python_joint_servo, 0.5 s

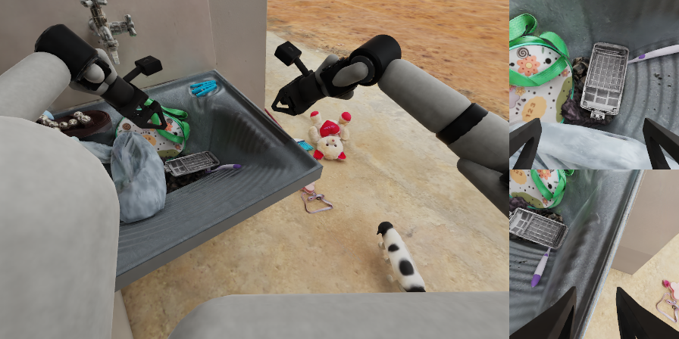R joints -41 30 -32 -105 41 56 -16, 613 -4 83, 48 59 -65, 78 -63 0, 33. L joints -34 57 -15 -103 16 59 -60, 590 311 62, 36 -33 -87, -68 -73 -1, 86. Torso joints 703. Base. Camera 65 59 420, 69 0 -72, -1 -100 -1
right.servo_j([-0.712, 0.516, -0.560, -1.839, 0.715, 0.978, -0.279])
right.gripper.move(0.033)
left.servo_j([-0.602, 0.996, -0.260, -1.798, 0.273, 1.031, -1.044])
left.gripper.move(0.086)
torso.move(0.703)
base.move(0.000, 0.000, 0.000)

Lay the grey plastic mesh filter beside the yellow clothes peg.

right.gripper.move(0.034)
left.servo_j([-0.776, 0.840, -0.563, -1.553, -0.044, 0.941, -1.239])
left.gripper.move(0.088)
